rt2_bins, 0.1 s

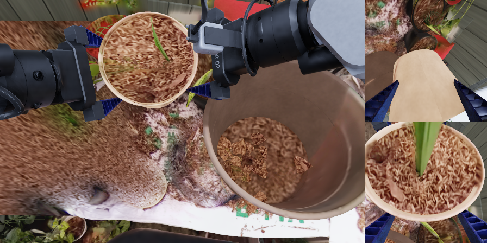R 483 21 394, 10 78 -62, 91 19 38, 103. L 445 168 389, 63 -40 -66, 77 28 57, 103. Camera 143 -15 812, 44 6 -90, 13 -99 0

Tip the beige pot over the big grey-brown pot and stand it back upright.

0 126 131 125 127 131 126 0 127 132 125 127 131 127 0
